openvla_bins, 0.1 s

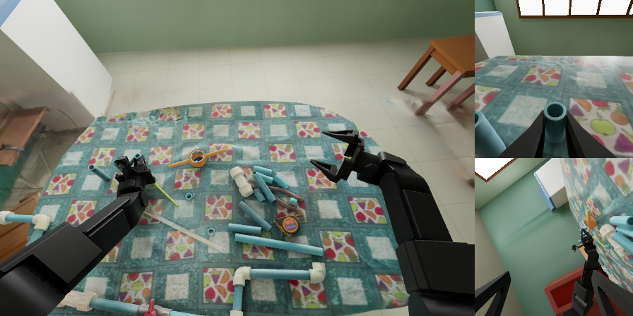R 227 -27 576, -88 -36 32, -17 85 50, 88. L -336 4 723, -19 -74 65, 98 -18 8, 20. Base. Camera 654, -3 -50 -86

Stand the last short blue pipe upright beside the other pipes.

128 128 128 128 128 128 225 128 128 128 128 128 128 0 128 128 128
